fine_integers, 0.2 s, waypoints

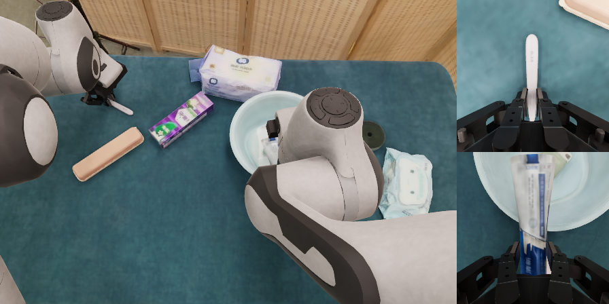R 351 -137 152, 0 1 -100, 23 -97 0, 35. L 613 340 20, 0 0 -100, -89 46 0, 11. Camera 130 -8 848, 38 0 -93, 4 -100 2
35061,-13678,15204,-31162,-3600,-80,3479,61321,34038,1994,16320,-26805,22,1084

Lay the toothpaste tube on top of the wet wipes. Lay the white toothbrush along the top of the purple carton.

34498,-18890,16308,-31251,-2780,-64,0,61040,33346,4569,16462,-26702,5,0
